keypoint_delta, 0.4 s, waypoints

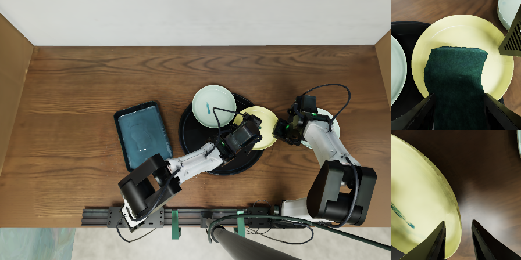R 318 861 263, -9 99 14, 91 14 -40, 29. L 186 825 255, 48 74 47, 78 -12 -61, 51. Camera 922, 0 95 31, 100 0 0

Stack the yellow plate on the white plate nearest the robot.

R500503498504501498496500502 L500500500468505526531495475
